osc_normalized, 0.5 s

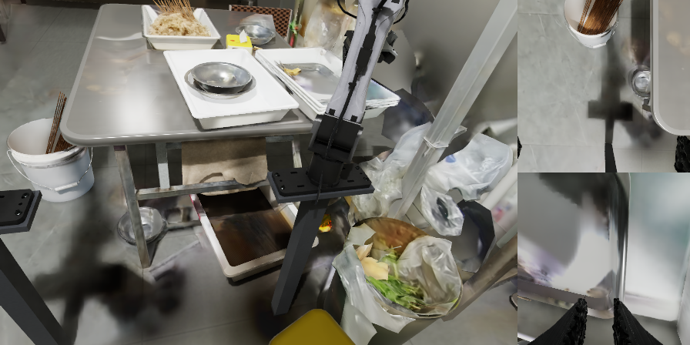R 297 -489 124, 34 5 -94, -93 -10 -34, 20. L 279 357 313, 46 0 -89, 0 -100 0, 94. Camera -414 -17 427, 72 -27 -64, -25 -96 12

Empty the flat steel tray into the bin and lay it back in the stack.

[-0.019, -0.096, -0.015, 0.004, 0.007, -0.006, 0.57, 0.000, 0.000, 0.000, 0.000, 0.000, 0.000, -1.00]
